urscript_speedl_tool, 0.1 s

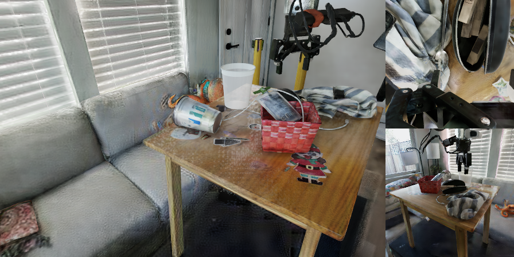R 303 211 723, 2 100 -1, -98 2 -22, 88. Camera 337, -3 48 88, 100 6 0

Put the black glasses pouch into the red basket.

speedl(in_tool([-0.018, 0.008, 0.020, -0.03, -0.01, 0.02]), a=5)
rq_move(0)
